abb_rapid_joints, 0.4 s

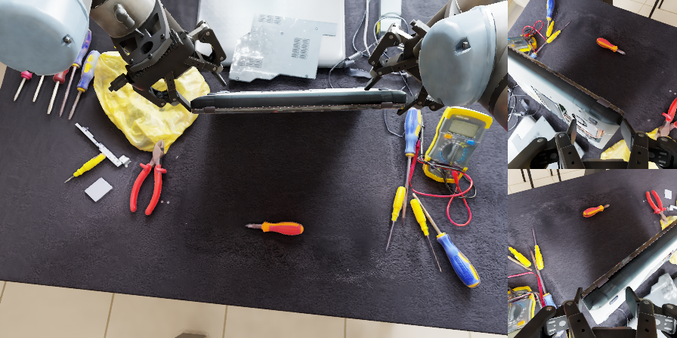R joints -69 -107 -94 -70 114 -134, 555 -121 186, -17 37 -91, 46 85 26, 62. L joints -79 -102 -98 -81 68 159, 539 169 189, -11 -40 -91, -57 77 -27, 65. Camera 257 38 702, 30 7 -95, 10 -99 -4
T_ROB_R: MoveAbsJ [-69.3,-107.5,-94.0,-70.3,113.9,-134.1], vmax, fine, tool0;
T_ROB_R: g_MoveTo 62.4;
T_ROB_L: MoveAbsJ [-79.4,-101.9,-98.4,-80.9,68.1,158.6], vmax, fine, tool0;
T_ROB_L: g_MoveTo 65.0;

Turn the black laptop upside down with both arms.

T_ROB_R: MoveAbsJ [-69.3,-107.3,-94.2,-70.3,113.9,-134.0], vmax, fine, tool0;
T_ROB_R: g_MoveTo 22.1;
T_ROB_L: MoveAbsJ [-80.3,-102.1,-98.6,-80.3,68.2,157.8], vmax, fine, tool0;
T_ROB_L: g_MoveTo 66.9;
